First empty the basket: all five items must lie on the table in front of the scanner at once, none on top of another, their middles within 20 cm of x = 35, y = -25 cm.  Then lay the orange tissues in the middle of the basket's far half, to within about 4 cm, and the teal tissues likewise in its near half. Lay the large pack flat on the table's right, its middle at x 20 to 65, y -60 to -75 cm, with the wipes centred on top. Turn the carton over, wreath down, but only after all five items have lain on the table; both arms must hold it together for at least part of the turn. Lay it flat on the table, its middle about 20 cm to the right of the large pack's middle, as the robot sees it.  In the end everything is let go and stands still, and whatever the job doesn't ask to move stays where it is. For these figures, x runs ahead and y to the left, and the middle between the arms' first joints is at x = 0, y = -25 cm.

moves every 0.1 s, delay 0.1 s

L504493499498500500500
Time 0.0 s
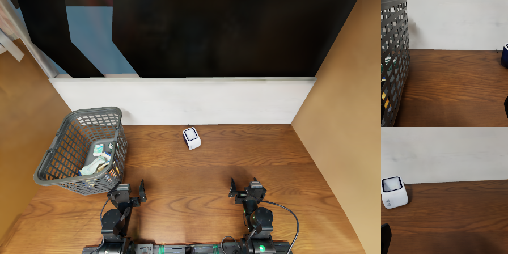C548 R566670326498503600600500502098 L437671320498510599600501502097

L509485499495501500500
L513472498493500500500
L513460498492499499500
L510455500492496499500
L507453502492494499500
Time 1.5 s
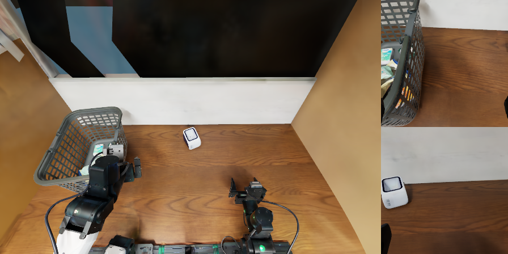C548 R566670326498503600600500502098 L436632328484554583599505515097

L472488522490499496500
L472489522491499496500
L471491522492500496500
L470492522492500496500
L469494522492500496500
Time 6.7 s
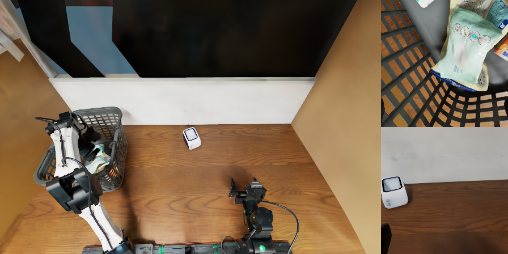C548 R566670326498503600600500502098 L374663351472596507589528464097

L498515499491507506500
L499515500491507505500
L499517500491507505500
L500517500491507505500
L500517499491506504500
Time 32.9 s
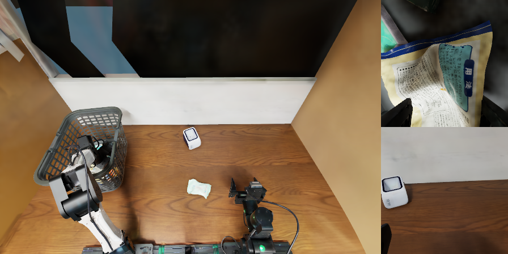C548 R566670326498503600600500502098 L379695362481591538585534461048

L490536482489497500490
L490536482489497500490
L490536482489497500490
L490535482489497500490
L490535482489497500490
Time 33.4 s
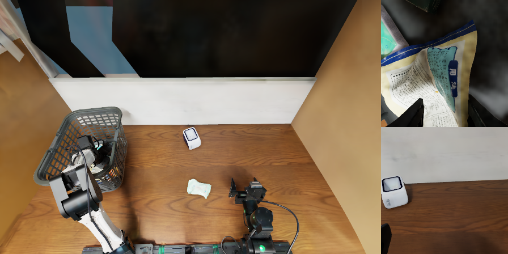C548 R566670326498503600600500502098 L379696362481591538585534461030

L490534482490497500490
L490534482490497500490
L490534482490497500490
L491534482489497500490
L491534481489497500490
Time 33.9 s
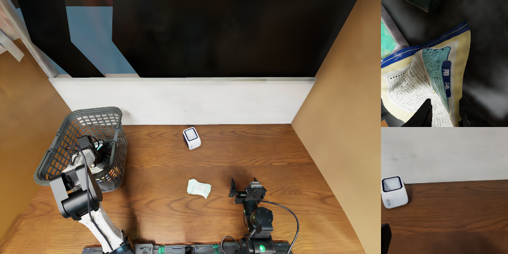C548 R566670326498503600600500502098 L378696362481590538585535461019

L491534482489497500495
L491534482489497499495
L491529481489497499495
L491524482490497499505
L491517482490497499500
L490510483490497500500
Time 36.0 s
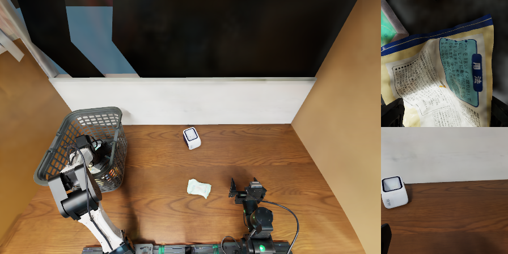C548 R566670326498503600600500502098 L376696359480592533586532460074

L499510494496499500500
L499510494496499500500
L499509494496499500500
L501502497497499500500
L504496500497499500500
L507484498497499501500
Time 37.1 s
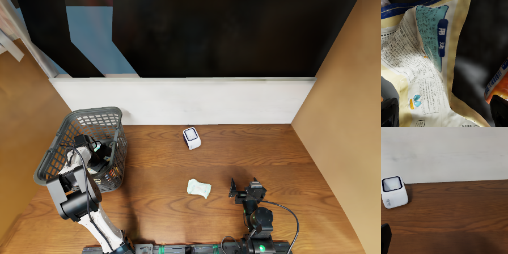C548 R566670326498503600600500502098 L378690351480596521587527460074

L514463491508503501500
L512475500507503500500
L511484506507504499500
L511486506506504499500
L511485507506503499500
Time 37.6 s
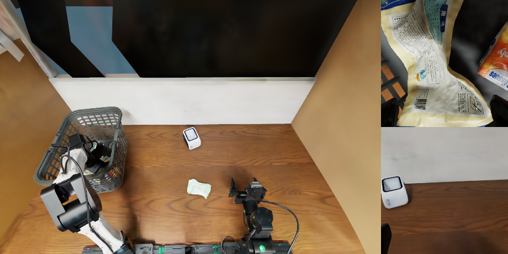C548 R566670326498503600600500502097 L379685347479595522587529460074

L510483508507503499500
L510485508506503499500
L510489507505503499500
L507495505503502499500
L505500504
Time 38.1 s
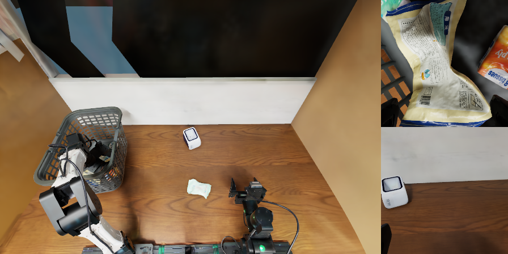C548 R566670326498503600600500502097 L380680347479594527587531461074

L504501503
L502500503
hold
hold
hold
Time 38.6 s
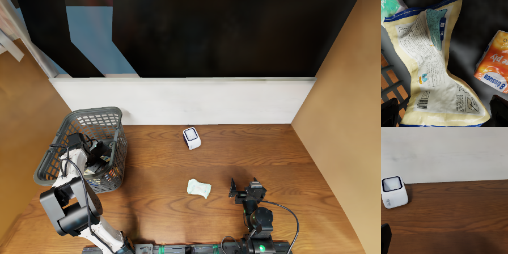C548 R566670326498503600600500502097 L381681348480594528586531460074

L498503504499492501510
L496507508498484503510
L494511511497477504505
L489514513496473505500
L485517512496470506500
L484517510496469507500
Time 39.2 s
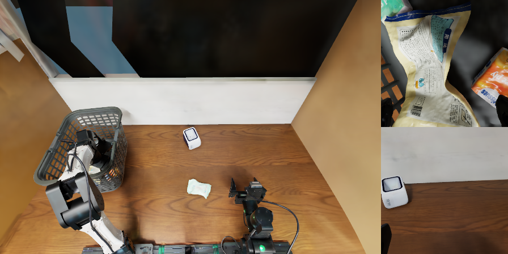C548 R566670326498503600600500502097 L383684353473594522592532478083

L483523508496470508500
L481527508497471508500
L477534505497479507500
L474535503498487505500
L479526501498493504500
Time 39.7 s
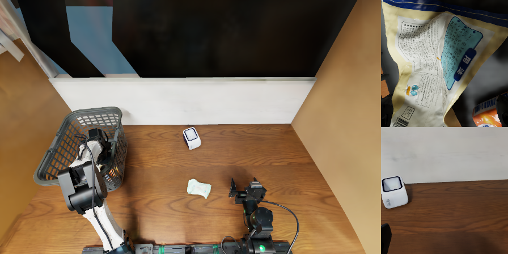C548 R566670326498503600600500502097 L379694358463592511593537502083

L482524497497495503500
L480526494497495502500
L483525492496495502500
L485525488494496501500
L487523489494497501500
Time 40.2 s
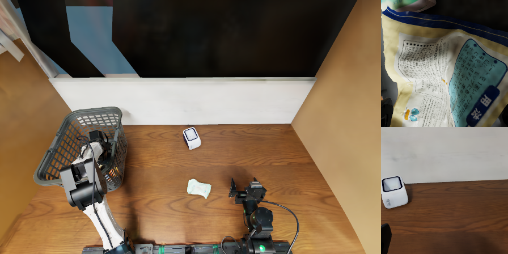C548 R566670326498503600600500502097 L376699360461591512592539504083

L488520490495497501495
L489518489494497501495
L490517488494497501490
L490515489494498501490
L490515489494498501490
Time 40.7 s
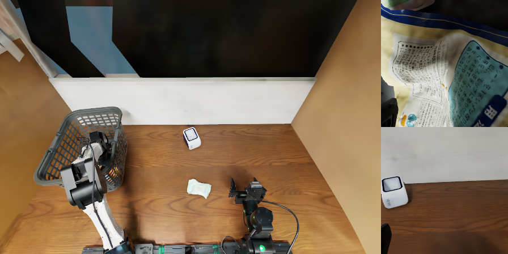C548 R566670326498503600600500502097 L375700360461591512592539505070

L490515489494498501490
L492512490495498501490
L495507494497498501490
L497507495498499500490
L499507497498499499490
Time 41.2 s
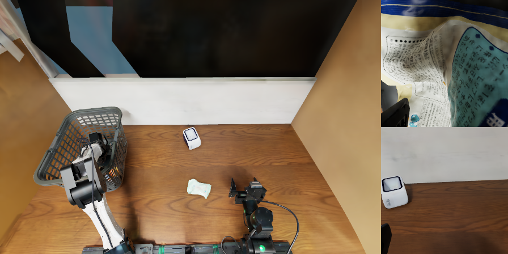C548 R566670326498503600600500502097 L373702358458591508591541505053

L502507498499500498490
L502506499499500498490
L503506499499500497490
L503506499499500497490
L503506500500500497490
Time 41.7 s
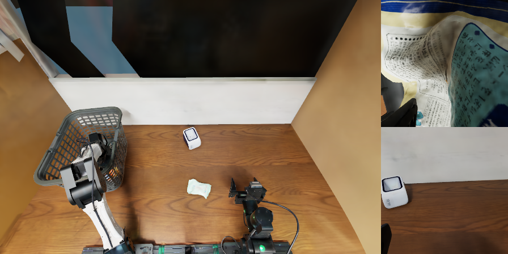C548 R566670326498503600600500502097 L372702357457590507590543505042

L504507500500500497490
L504508500500501496490
L505508500500501496490
L505508500500501496490
L505509500500501496505
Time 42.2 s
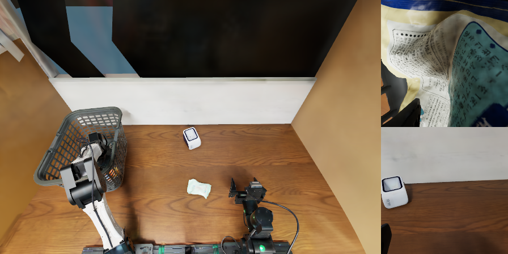C548 R566670326498503600600500502097 L372701357456590506590544505037

L506509501500501495500
L506504501500501495500
L506499501500501495500
L506493501500501496500
L505487502501501496500
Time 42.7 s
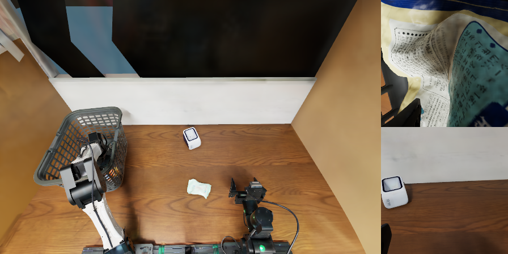C548 R566670326498503600600500502097 L371701357456590506590543505037

L506488502501501496500
L506490504502501497500
L506491505503501498505
L506491506503501498500
L506491506503501498500
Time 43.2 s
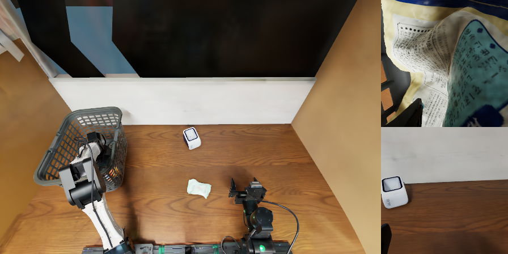C548 R566670326498503600600500502097 L371700356458591505591542505035

L506491506503501498500
L505491506503501498500
L505492506503501498500
L504492506503501499500
L503493506503501499500
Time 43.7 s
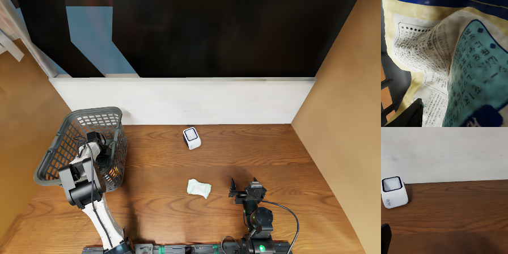C548 R566670326498503600600500502097 L372699356459591504591541505034

L503493506503501500500
L502494505503501500500
L501494503
L501494503
L501495503
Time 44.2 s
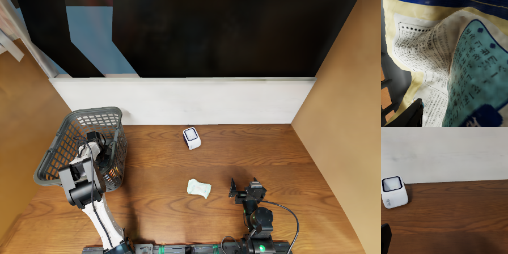C548 R566670326498503600600500502097 L372699356460592505592540505034

L500495502
L499496501501500501505
L498497500
L498497500
L498498500
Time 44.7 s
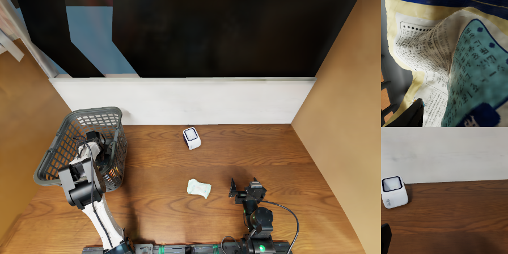C548 R566670326498503600600500502097 L373699357461592506592538505033

L498498499
L498498499
L498498499
L498498499
L498498499
L501490500501500501500
L505482499502501501500
L510466499504502501500
L514454497505502502505
L514444497507503502500
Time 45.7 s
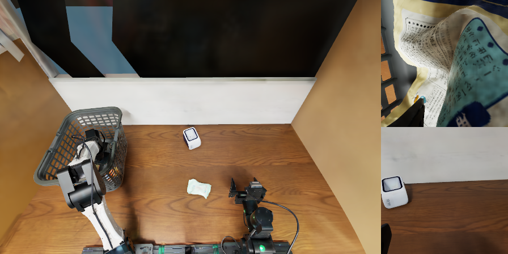C548 R566670326498503600600500502097 L376690357462592511592538505031

L513438497509504502500
L512435497510505502500
L510432499511506503500
L512430502511507503500
L514430502511509503500
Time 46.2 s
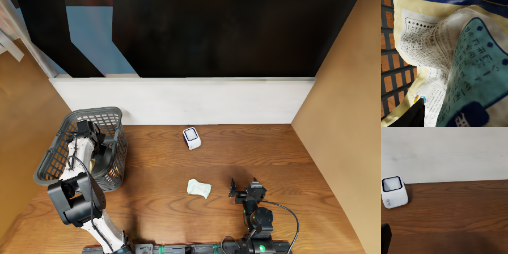C548 R566670326498503600600500502097 L382666354462589525592538505031

L520433502511511504500
L525436502510512505500
L534441503509514506500
L539445504508515507500
L540457504506515507500
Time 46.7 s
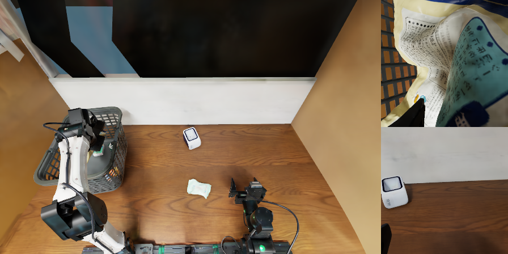C548 R566670326498503600600500502097 L394642355463583543591542496031

L537465504504513506500
L533473503503511506500
L533479504502511507500
L534482503502510507500
L534484502502510508500
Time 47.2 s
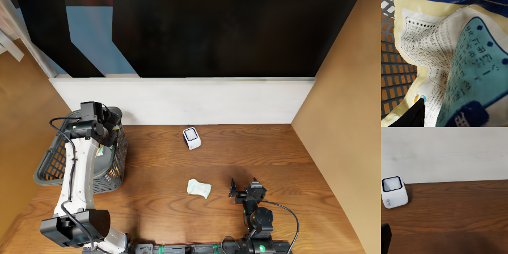C548 R566670326498503600600500502097 L412632357469579554586547481031

L534488502502509508500
L534493502502509508505
L533499503501508507500
L532508504499507507500
L532513505498507507500
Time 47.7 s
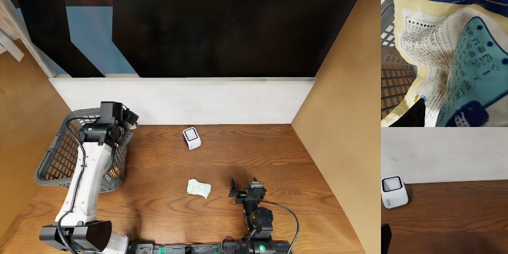C548 R566670326498503600600500502097 L430629357475575562580552469030

L531515506499507506500
L530516505499506506500
L530518504499506505500
L530519504499505505500
L529522505499505504500
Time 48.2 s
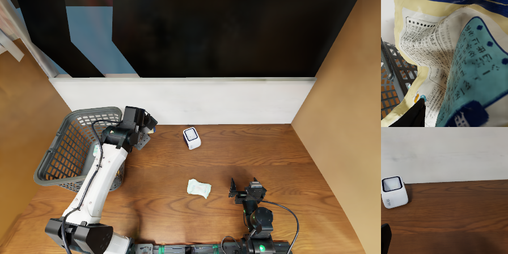C548 R566670326498503600600500502097 L447635359483575564572554456030

L529524505499505504500
L528526505499505504500
L529527505498505504500
L529529505498505504500
L528531506498505504500
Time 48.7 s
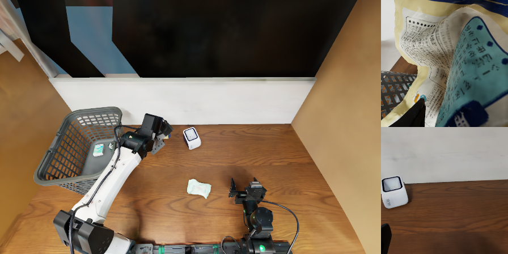C548 R566670326498503600600500502097 L462642360491574566566554448030

L528536507496505504500
L529540508496505505500
L530541508496505505500
L531543507495506505500
L530542506496506504500
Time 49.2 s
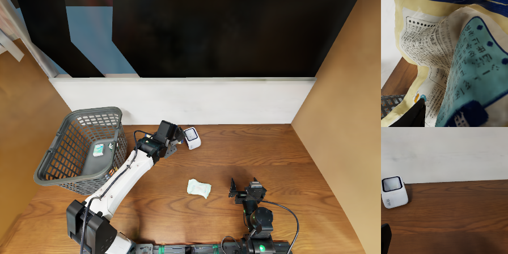C548 R566670326498503600600500502097 L476651361499575567559554440030

L530541507496506504500
L531542505496506504500
L532543505496507504500
L532544504496507504500
L532546503495508505500
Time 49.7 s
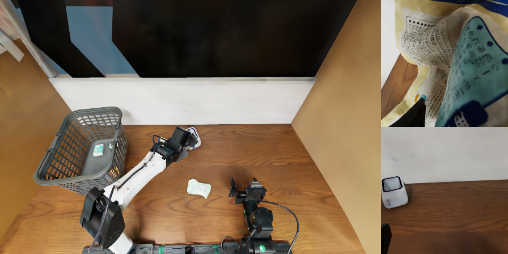C548 R566670326498503600600500502097 L490662363506575566553554434030

L531547503496508505500
L531546503496508505500
L529548502496508505500
L529549502496508505500
L528549501497508505500
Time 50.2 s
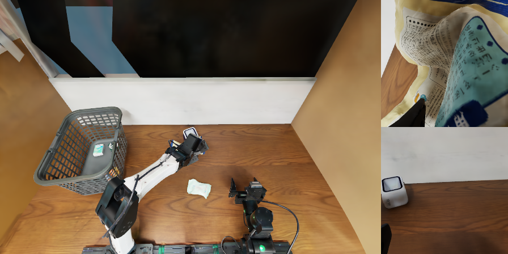C548 R566670326498503600600500502097 L504673365514575565546553429030

L526552500497508506500
L523554500497507506500
L521556500496507506500
L514559500496505506500
L509560499497504505500
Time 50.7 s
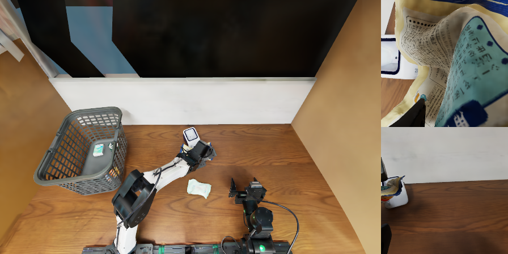C548 R566670326498503600600500502097 L515688366520575563539553425030

L504558498497503505500
L499545497496502506500
L497540497497501506500
L497536499498501505500
L497535499498501505500
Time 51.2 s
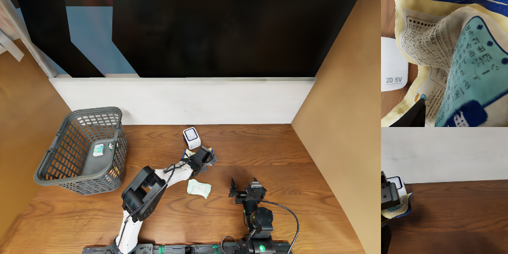C548 R566670326498503600600500502097 L517698366522575562538553424030

L495537497497500506500
L495535497497500506500
L496529498498500505514
L496525498498500505513
L495523497498500505507
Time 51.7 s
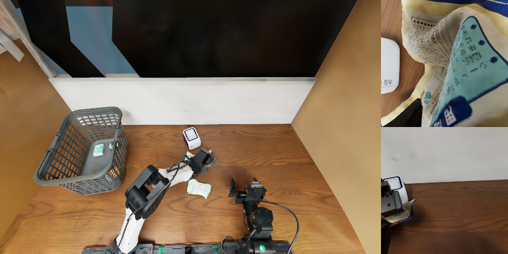C548 R566670326498503600600500502097 L518702366522575562537552423043

L493524497497500506500
L492524498497500506500
L492524498497500506500
L493525499491500503505
L495523501485500500505
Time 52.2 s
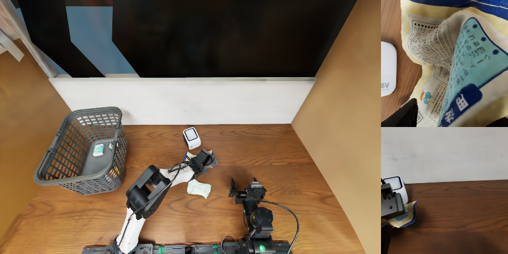C548 R566670326498503600600500502097 L518706365520577560535552422045

L498514505481500496515
L502507510479499491513
L504508508478499489528
L506508506477499488522
L507506503483500490511
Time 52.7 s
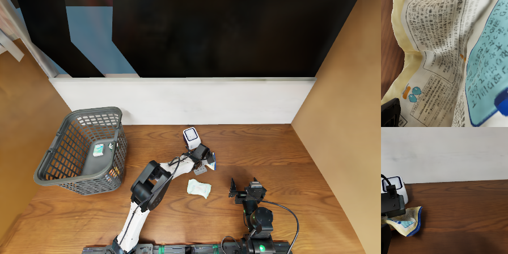C548 R566670326498503600600500502097 L516710368522589539536530412081

L507503502490500492500
L505503499494500495500
L503503499495499496500
L501502499496499497500
L501503500496499497500
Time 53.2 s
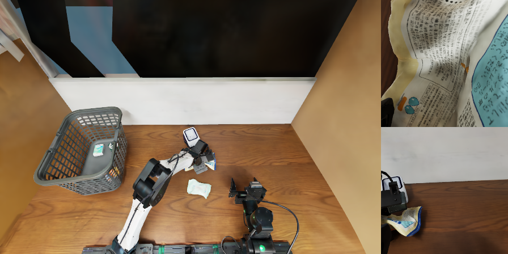C548 R566670326498503600600500502097 L517710368527590533537522410082

L500503500497499498500
L499503500
L499502499
L498502500
L499502500
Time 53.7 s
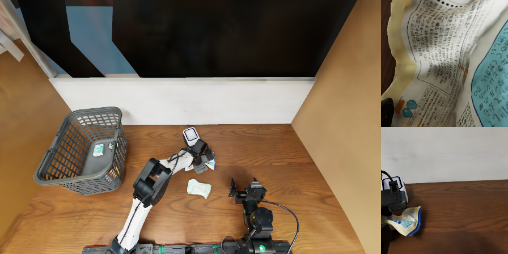C548 R566670326498503600600500502097 L518710368529590531538519410082

hold
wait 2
L497492498500499501516
L496483496500499501516
L495469496501500500508
L495455496
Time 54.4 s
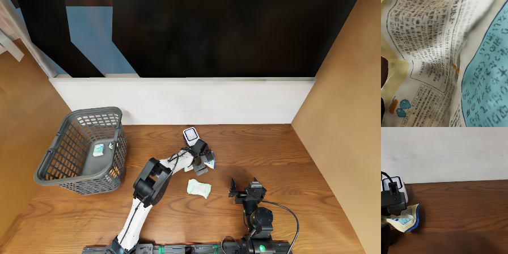C548 R566670326498503600600500502097 L516711367527592528538517409097

L495442497504499498500
L496433499506499496500
L495428503508496494500
L491428503508494493500
L486432503507491493500
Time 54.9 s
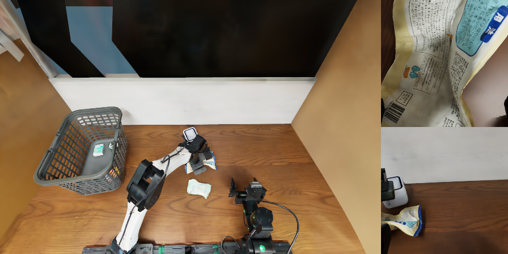C548 R566670326498503600600500502097 L512697362525593525541514410097

L482435502507488493500
L478439502506486493500
L475441501506484493500
L471445500505481493500
L469448500505480493500
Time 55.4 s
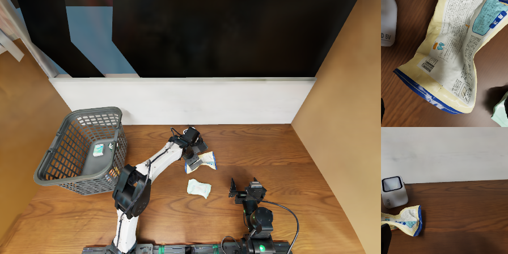C548 R566670326498503600600500502097 L503681361525592530557511418097

L466452498504479493500
L464456497503478494500
L462459496503477494500
L461461496503477494500
L461462495503477494500
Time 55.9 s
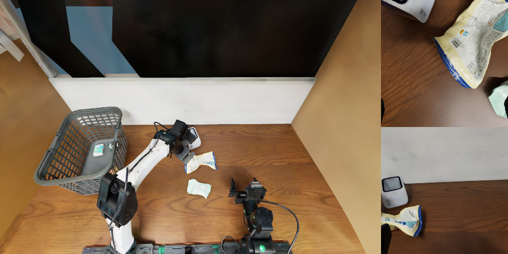C548 R566670326498503600600500502097 L490668360523591535578505437097

L460464494503476495500
L460464494503476495500
L460464495504476494500
L460462496505476494495
L460460496506476494495
